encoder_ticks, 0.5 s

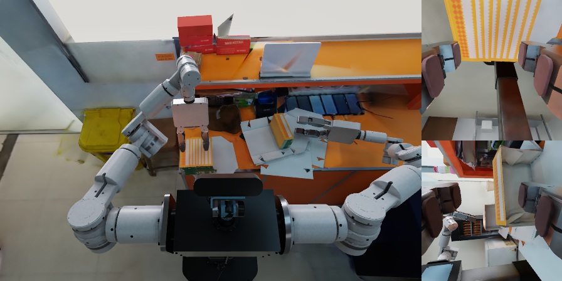R joints -29 32 129 41 38 98 -62, 553 -419 156, 29 94 -17, -4 -16 -99, 101. L joints -160 -104 137 -68 -69 128 -78, 411 130 193, -31 0 -95, 3 -100 -1, 102. Camera -125 28 1280, 47 2 -88, 0 -100 -2
1716,2408,3516,2518,2479,3165,1345,101,228,862,3607,1270,1265,3506,1163,102

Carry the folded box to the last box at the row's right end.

1682,2437,3534,2507,2507,3179,1336,100,242,865,3606,1248,1264,3510,1151,102
